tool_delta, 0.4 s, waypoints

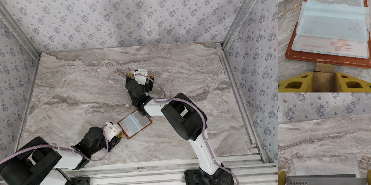R -9 827 539, 5 28 96, 100 5 -7, 84. L -120 898 253, 58 61 54, 68 0 -73, 20. Camera 913, -2 88 47, 100 2 0

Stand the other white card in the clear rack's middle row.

R487491497499500492494 L500500500500500500497
